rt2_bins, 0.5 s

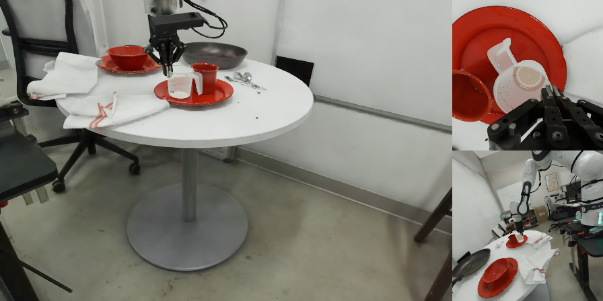R 588 -142 87, 9 -1 -100, -93 34 -9, 3. Camera -1 -801 357, 70 50 -52, 62 -78 7

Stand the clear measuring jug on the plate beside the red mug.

0 128 128 128 128 127 128 254
